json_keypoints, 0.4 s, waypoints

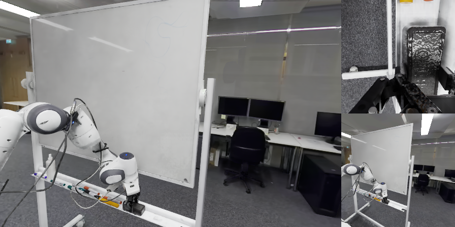R 569 -229 18, 22 1 -98, 98 2 22, 49. Camera -180 -734 713, 91 38 -17, 39 -92 5
{"arm": {"points": [542.5, -230.3, 134.7, 534.9, -230.0, 10.0, 602.3, -228.9, 25.1]}}

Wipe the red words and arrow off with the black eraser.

{"arm": {"points": [543.1, -230.6, 134.4, 551.4, -229.7, 13.3, 586.3, -229.2, 21.0]}}
